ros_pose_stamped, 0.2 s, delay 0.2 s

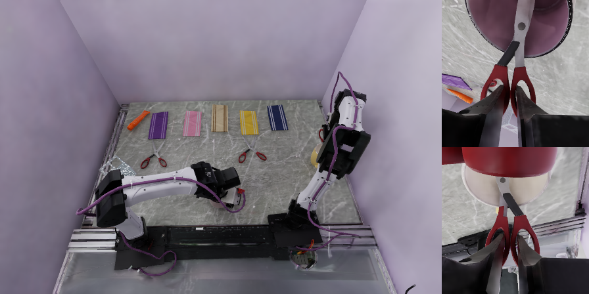R 221 -478 146, -17 -3 -98, -38 -92 10, 17. L 139 44 126, 34 -3 -94, -89 31 -33, 15. Camera -203 -2 923, 55 -4 -84, -11 -99 -2
right_pose: {position: {x: 0.2206, y: -0.4784, z: 0.1455}, orientation: {x: 0.976, y: -0.197, z: -0.082, w: 0.032}}
right_gripper: {position: 0.0165}
left_pose: {position: {x: 0.1393, y: 0.0442, z: 0.1263}, orientation: {x: -0.575, y: 0.799, z: -0.113, w: 0.133}}
left_gripper: {position: 0.0151}

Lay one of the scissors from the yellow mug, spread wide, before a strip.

right_pose: {position: {x: 0.2015, y: -0.4718, z: 0.1832}, orientation: {x: 0.978, y: -0.197, z: -0.054, w: 0.041}}
right_gripper: {position: 0.0000}
left_pose: {position: {x: 0.1413, y: 0.0688, z: 0.1633}, orientation: {x: -0.578, y: 0.797, z: -0.113, w: 0.133}}
left_gripper: {position: 0.0000}
